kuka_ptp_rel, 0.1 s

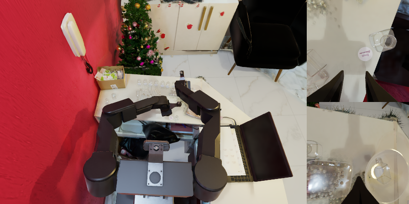R joints -72 12 102 -45 -85 -40 47, 661 -195 72, 43 -28 -86, -4 -95 30, 0. L joints 61 -7 -85 66 59 -18 -65, 465 -75 52, 6 -24 -97, -98 -21 -1, 34. Camera -93 6 1211, 48 1 -88, 4 -100 1

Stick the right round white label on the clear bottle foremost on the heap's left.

L: PTP_REL {A1 -0.39, A2 -0.40, A3 0.21, A4 -0.31, A5 -0.71, A6 -2.03, A7 3.37}
L: GRIP(26.6)
